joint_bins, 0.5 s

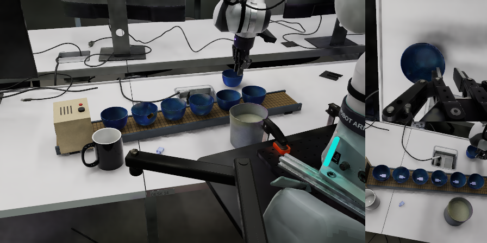R joints -2 66 -10 -78 22 153 -110, 729 -142 86, 17 -1 -99, -98 6 -17, 25. Camera -384 528 667, 79 -30 -54, -36 -93 0

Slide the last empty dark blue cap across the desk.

126 143 129 145 126 126 131 73
